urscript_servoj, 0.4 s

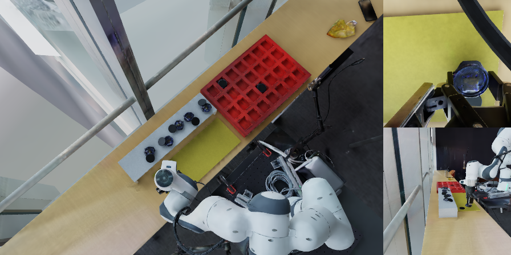R joints 68 41 -32 -112 33 145 17, 495 347 36, 1 -2 -100, 4 100 -2, 49. Camera 341 362 1466, 20 -19 -96, -67 -74 1
servoj([1.1795, 0.7165, -0.5582, -1.9596, 0.5702, 2.5314, 0.2911])
rq_move(114)

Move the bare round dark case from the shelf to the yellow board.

servoj([1.1694, 0.6978, -0.5191, -2.0123, 0.6002, 2.5825, 0.2295])
rq_move(230)
